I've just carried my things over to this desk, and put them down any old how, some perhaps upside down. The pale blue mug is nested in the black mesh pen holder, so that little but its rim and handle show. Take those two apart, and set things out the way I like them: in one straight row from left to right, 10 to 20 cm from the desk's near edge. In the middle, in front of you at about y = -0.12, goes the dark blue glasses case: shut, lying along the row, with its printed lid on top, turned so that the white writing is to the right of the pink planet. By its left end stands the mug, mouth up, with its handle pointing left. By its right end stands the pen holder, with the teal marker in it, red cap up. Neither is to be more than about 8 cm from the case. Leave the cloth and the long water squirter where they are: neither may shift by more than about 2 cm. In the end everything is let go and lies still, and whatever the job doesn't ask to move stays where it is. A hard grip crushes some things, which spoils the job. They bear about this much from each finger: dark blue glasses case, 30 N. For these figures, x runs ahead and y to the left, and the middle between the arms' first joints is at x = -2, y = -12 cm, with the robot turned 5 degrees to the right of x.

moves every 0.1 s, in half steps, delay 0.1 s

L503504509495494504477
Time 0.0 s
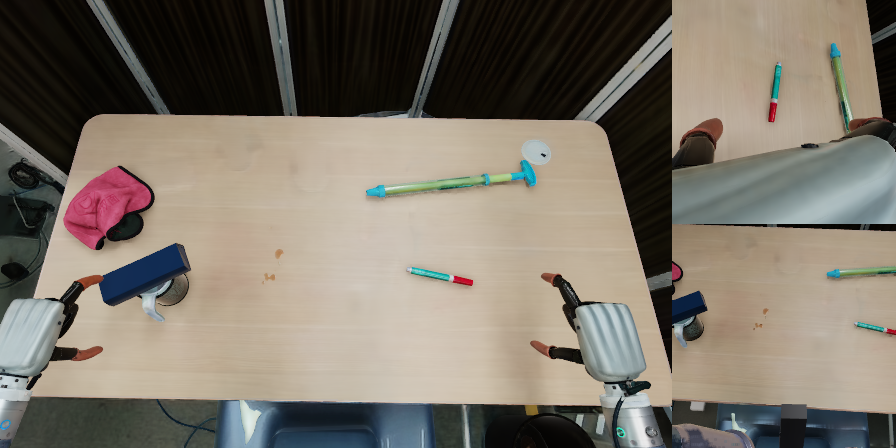C569 R585666276445570545508450586101e611600198 L400670276547582533504460592105e375594206

L504508519489486510477
L511510531483480511493
L514512538480476513500
L520512539479474510500
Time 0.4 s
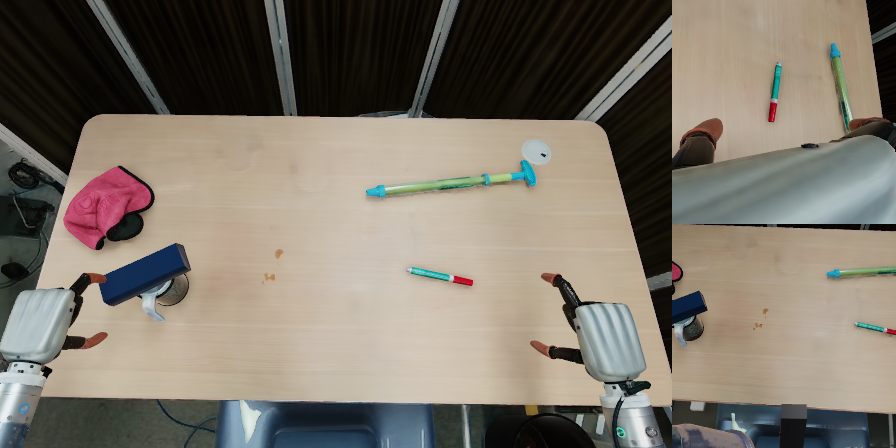C569 R585666276445570545508450586101e611600198 L400672279537588531498467595083e375592207

L522512540479474510500
L524514540479476510500
L525510542480476509500
L523512541479474510500
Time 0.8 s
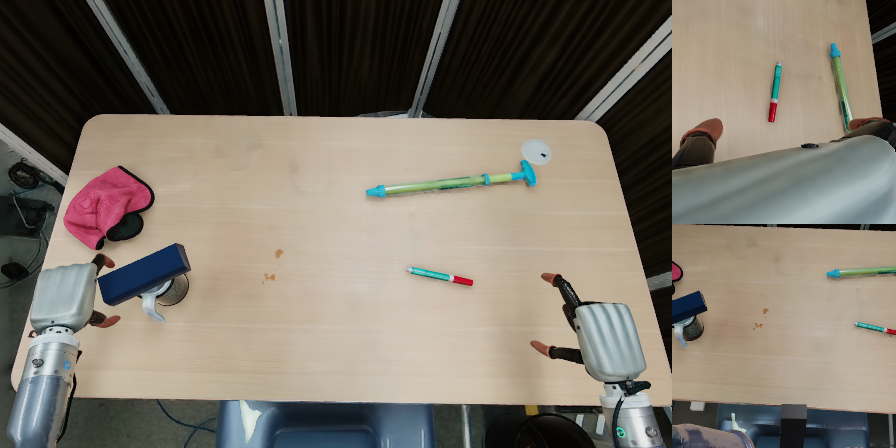C569 R585666276445570545508450586101e611600198 L401676287518596520480484597083e378595220

L523510539483476511500
L520506527490486505500
L514506523491488506500
L507506522490488508500
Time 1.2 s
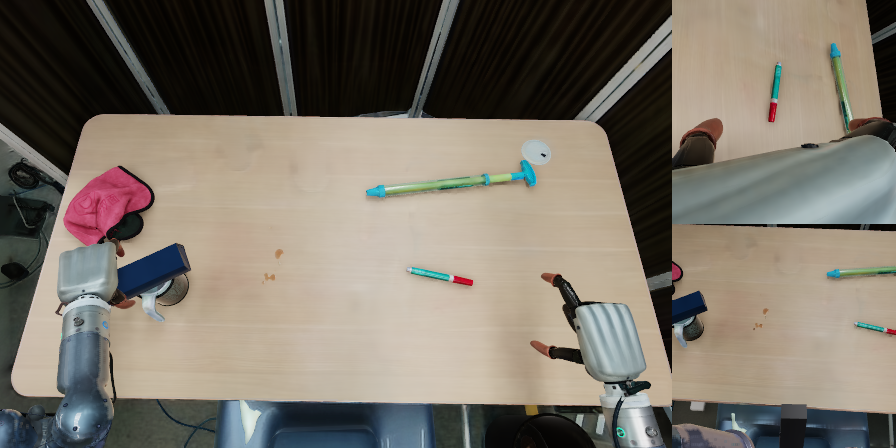C569 R585666276445570545508450586101e611600198 L404678294509599510467493594083e385599234

L514506523492490505500
L508506517494490506500
L507504512495492504500
L507504512495492504500
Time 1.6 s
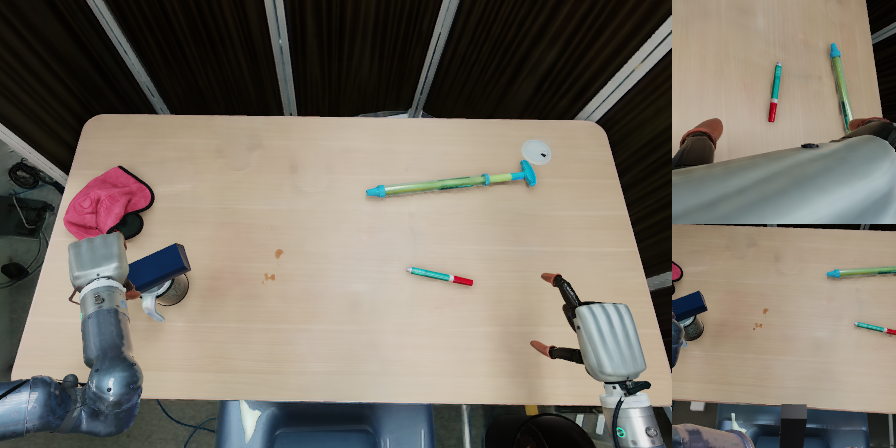C569 R585666276445570545508450586101e611600198 L405679297503600505460497592083e391601241

L505504515494492506500
L507504514493492503500
L506502509496496502500
L504500505
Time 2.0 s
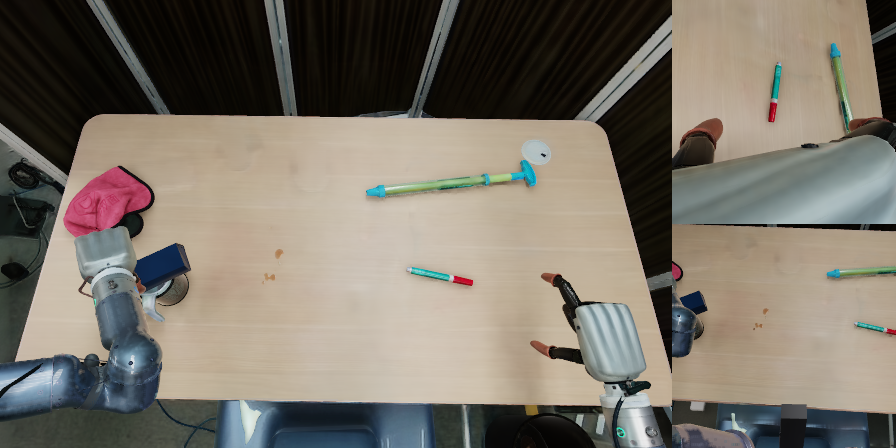C569 R585666276445570545508450586101e611600198 L406680299500600500456500590083e395602244

hold
hold
hold
L500520500500498500500
L500542500
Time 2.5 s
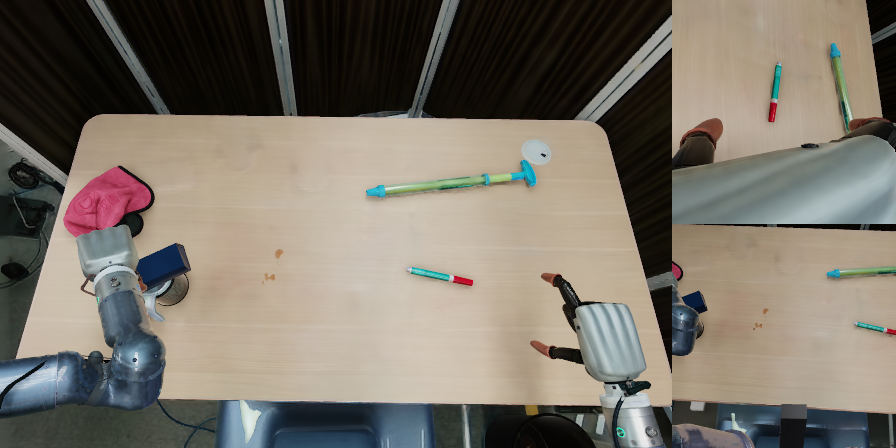C569 R585666276445570545508450586101e611600198 L406681300500600500455500589083e396603245

L504548498498498499500
L503542495
L504532498
L501528498
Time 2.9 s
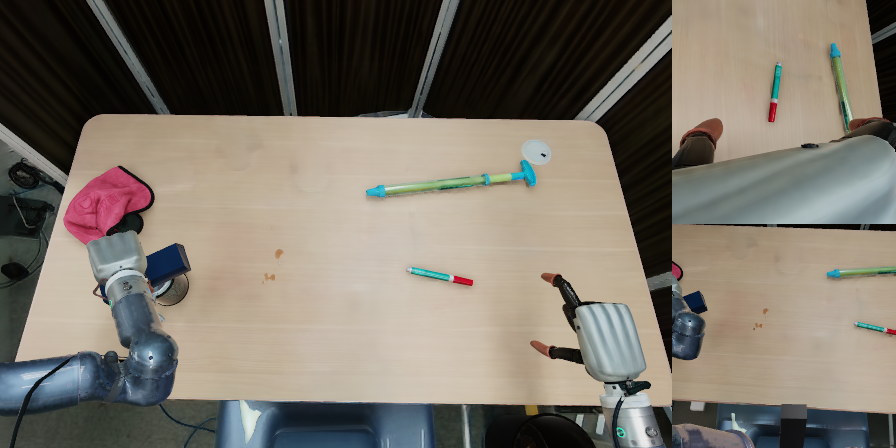C569 R585666276445570545508450586101e611600198 L406689300500600500454500589083e399608245

L501516498500500500460
L501506498500500500460
L500500500500500500489
L499500502500500500493
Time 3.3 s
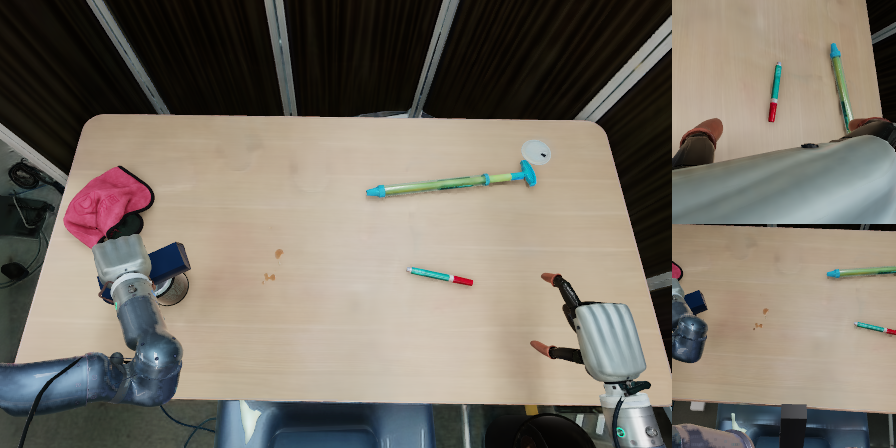C569 R585666276445570545508450586101e611600198 L407692299500600500454500589054e399610245

L499500502500500500493
L499500502500500500493
L500482500
L500466500
L500458504
L498462503
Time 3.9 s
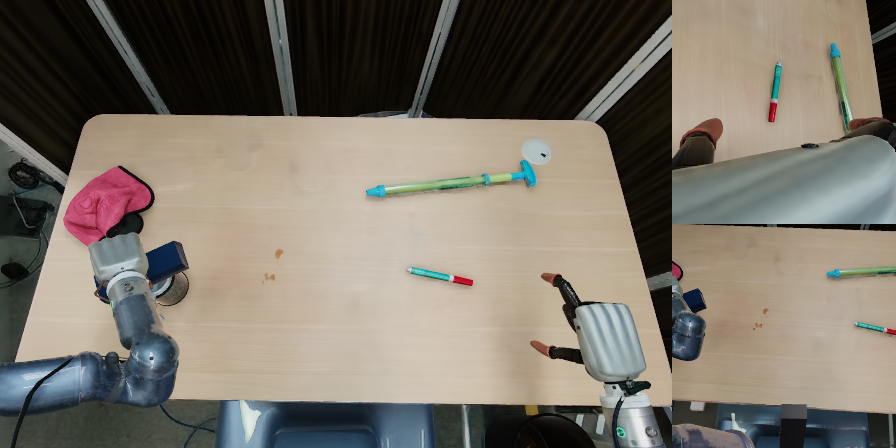C569 R585666276445570545508450586101e611600198 L407688299500600499454501589054e398608245

L498478503
L498492503
hold
hold
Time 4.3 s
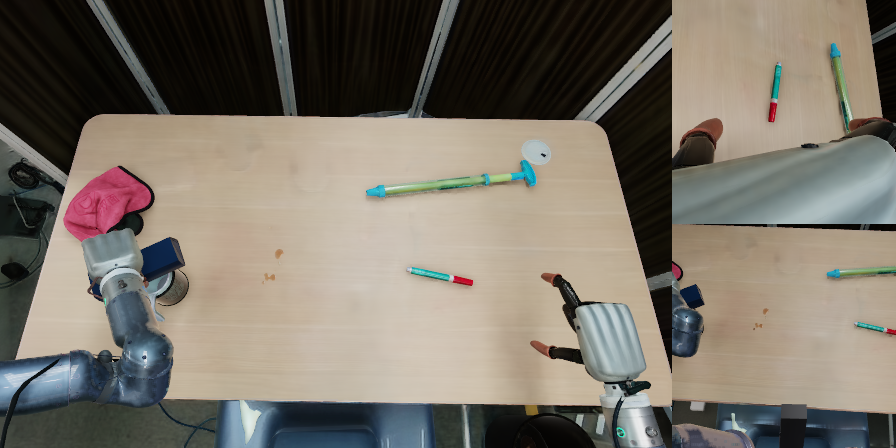C569 R585666276445570545508450586101e611600198 L406684299500600499454500589054e397605245

L511492502498500492490
L522486502495500482490
L530478505491500473490
L534476506489498469490
L537472510488498466490
